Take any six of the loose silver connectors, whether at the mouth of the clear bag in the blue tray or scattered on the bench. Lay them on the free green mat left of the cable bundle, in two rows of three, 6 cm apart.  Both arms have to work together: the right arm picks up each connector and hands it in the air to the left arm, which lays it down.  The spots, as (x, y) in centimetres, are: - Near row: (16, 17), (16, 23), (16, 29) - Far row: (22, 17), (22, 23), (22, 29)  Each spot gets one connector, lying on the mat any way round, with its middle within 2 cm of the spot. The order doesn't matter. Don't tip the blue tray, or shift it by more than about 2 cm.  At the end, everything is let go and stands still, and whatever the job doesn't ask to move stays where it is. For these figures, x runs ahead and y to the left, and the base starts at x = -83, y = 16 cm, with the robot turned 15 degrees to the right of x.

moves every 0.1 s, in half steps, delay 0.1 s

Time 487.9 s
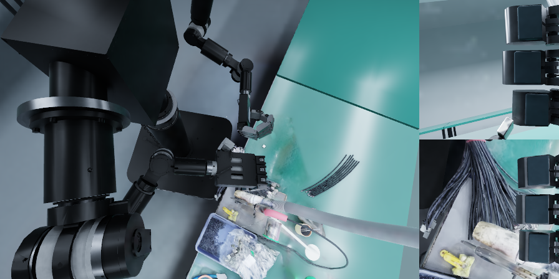C571 R523682281487599502429489570031e425670230 L566691328599489488484445418010e483670429 E500550

R433528373496566501500 L505516513494482560500
R454538377498566500500 L504520511496482560500e479490466
R465542379498566500500 L505530505496482560500e488490460
R467542378498566502500 L506540501494482560500
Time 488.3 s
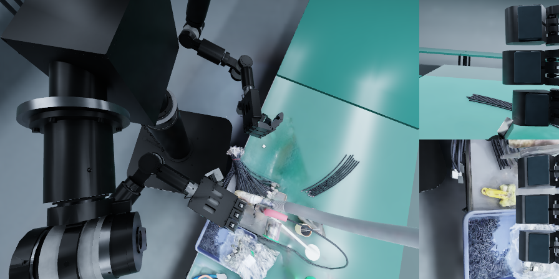C571 R509689254489599508471490595032e414666230 L567695331593537502524443421010e478669424 E500550

R485544391498562502512 L506544501494482560500
R502544400496560503512 L506542499496482560500
R529544414495554503525 L505542497496482560500
R550544428493550504524 L508542498494482560500
